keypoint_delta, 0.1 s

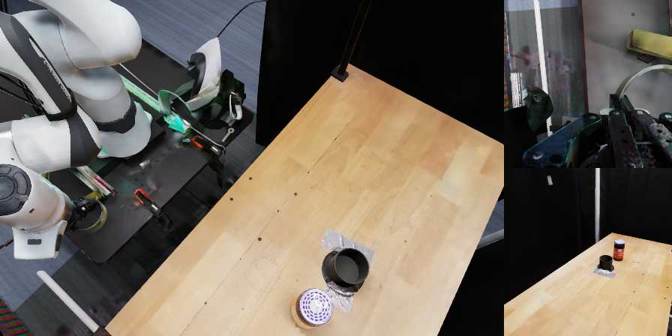R -416 739 240, -22 96 16, 67 3 74, 4. Camera 807, 1 88 47, 100 -1 0

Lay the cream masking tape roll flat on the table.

R502494509508501506502500500
